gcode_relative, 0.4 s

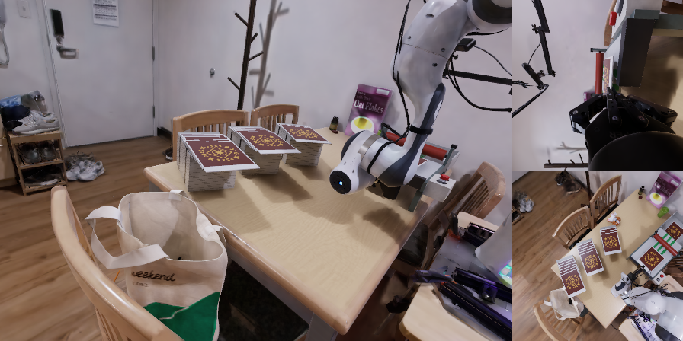R 378 -179 135, -6 -100 0, -3 0 -100, 4. Camera 152 821 439, 58 -70 -42, -71 -68 15

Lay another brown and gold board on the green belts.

G91 G1 X1.1 Y-2.8 Z-7.1 A-0.2 B0.1 C0.0 S0.0
